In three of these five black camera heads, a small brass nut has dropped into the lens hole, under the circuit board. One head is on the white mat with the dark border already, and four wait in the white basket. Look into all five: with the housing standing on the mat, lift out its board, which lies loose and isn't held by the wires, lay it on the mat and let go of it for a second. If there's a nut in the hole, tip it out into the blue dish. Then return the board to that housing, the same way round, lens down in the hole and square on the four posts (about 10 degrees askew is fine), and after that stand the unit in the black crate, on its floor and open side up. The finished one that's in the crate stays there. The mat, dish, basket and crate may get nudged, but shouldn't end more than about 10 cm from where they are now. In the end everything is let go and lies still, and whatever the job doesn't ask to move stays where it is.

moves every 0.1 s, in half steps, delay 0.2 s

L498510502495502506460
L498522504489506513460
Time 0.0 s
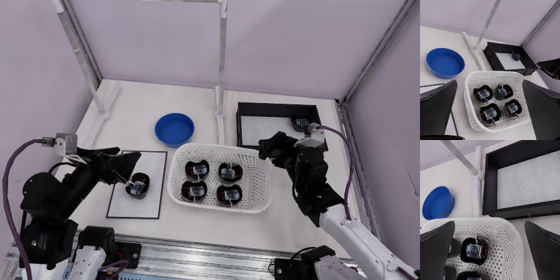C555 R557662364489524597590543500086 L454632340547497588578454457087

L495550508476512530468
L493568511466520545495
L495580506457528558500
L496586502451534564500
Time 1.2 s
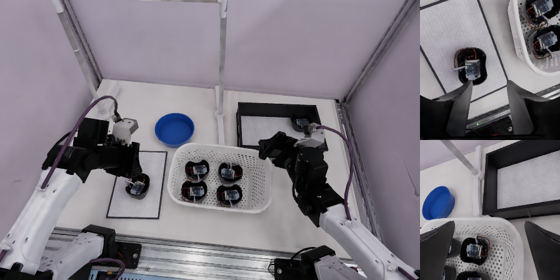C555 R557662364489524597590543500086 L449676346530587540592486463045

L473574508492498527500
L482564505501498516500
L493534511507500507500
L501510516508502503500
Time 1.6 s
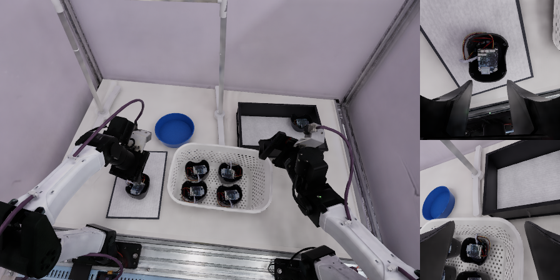C555 R557662364489524597590543500086 L445691344513596525593497465045

L503498518508502501500
L503496512506502501500
L503496508
L502496506
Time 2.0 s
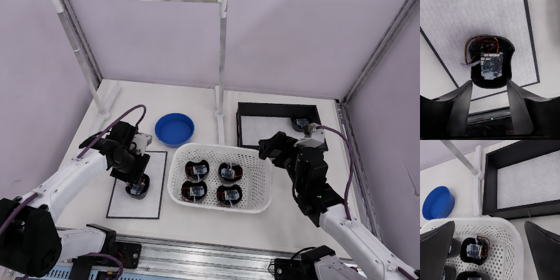C555 R557662364489524597590543500086 L445692346512595528594499465045

L502496504
L500498504
hold
hold
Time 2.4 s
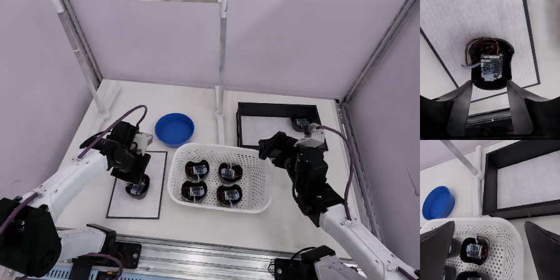C555 R557662364489524597590543500086 L445692346511595528593500464045

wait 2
L502510498
L504520498498502500500
L508534495
L509546491
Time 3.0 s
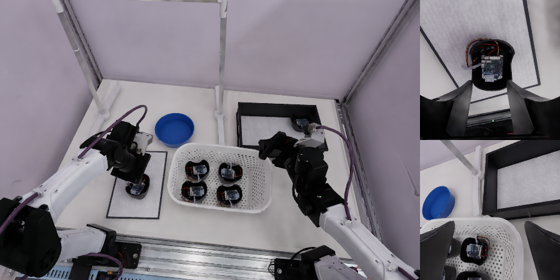C555 R557662364489524597590543500086 L445693347511595530593500464045

L507552491496500500500
L504550496
L502546502
L500544504
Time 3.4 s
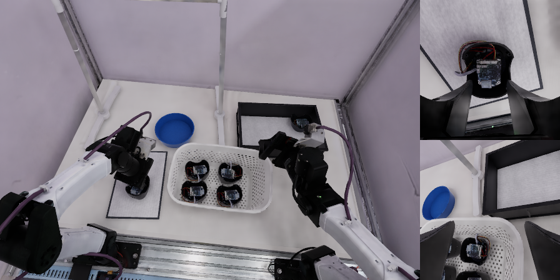C555 R557662364489524597590543500086 L446699345511596527592500462045

L500538502
L498532502
L498520502
L498512500
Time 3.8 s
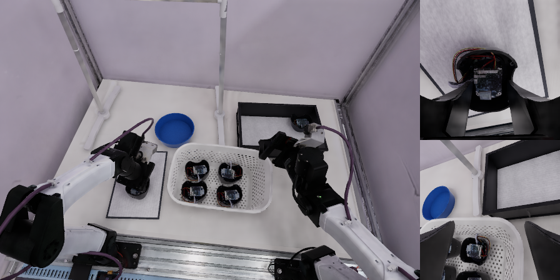C555 R557662364489524597590543500086 L446705345511595527592500462045

L498508496
L496508494
L496508494
L496508494
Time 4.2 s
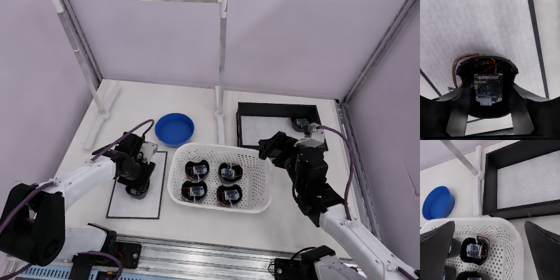C555 R557662364489524597590543500086 L447705346512595529592500462045

L498506494
L498504494
L498504494
L498504494
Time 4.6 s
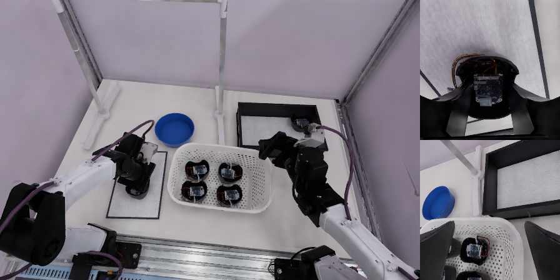C555 R557662364489524597590543500086 L447706346512595528592500462045

L498502494
L498502496
hold
hold
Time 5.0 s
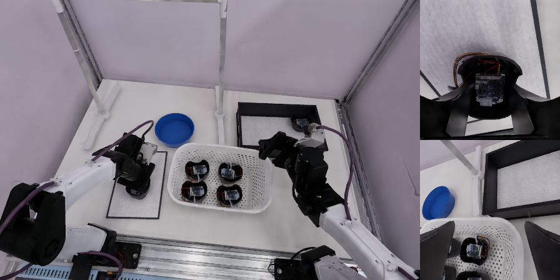C555 R557662364489524597590543500086 L446706346511595528593500463045

L500500498498500502479
L500500498498500502479
L500500498498500502485
L500500498498500500489
L500500498498500500489
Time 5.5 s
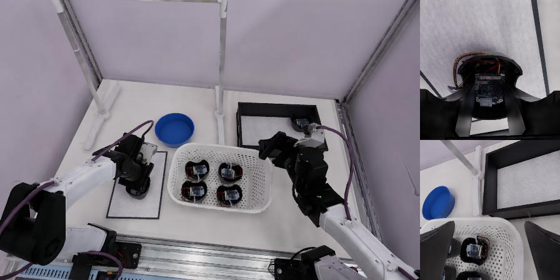C555 R557662364489524597590543500086 L446706346511595528593500463035

L500500498498500500489
L502492500502500500490
L502484504506500498490
L503462512518500495490
L503442518527500492490
L499412534541500487490
L492394547549500484490
L450428576523500492490
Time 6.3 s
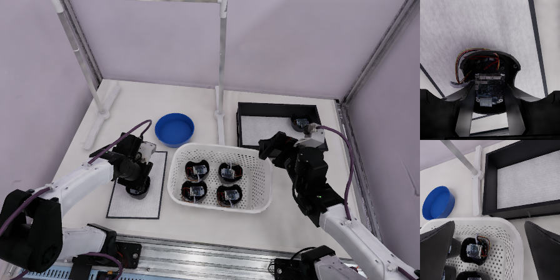C555 R557662364489524597590543500086 L446701347513593535593500463035

L414462603496504500490
L413506610484508505490
L431542592482516505490
L472552546494522500490
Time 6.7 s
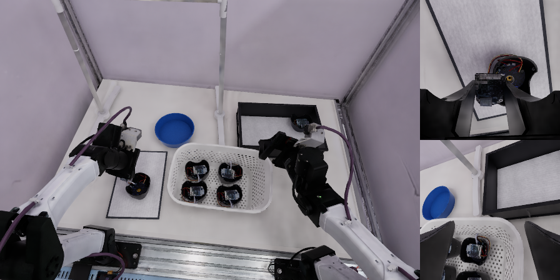C555 R557662364489524597590543500086 L433695359510592538596501473035

L495530541512520497490
L506514546522516496490
L505516540520510496490
L506516528516508497490
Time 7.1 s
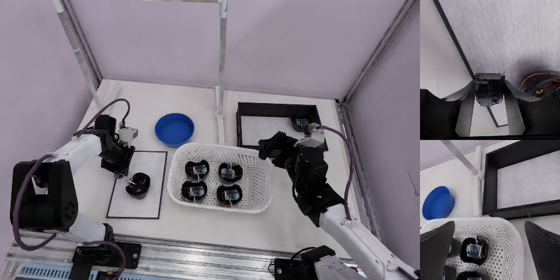C555 R557662364489524597590543500086 L430705360511596527594499467035

L506512526514506497490
L506506526514506495490
L504504526514506495490
L506502524512506495490
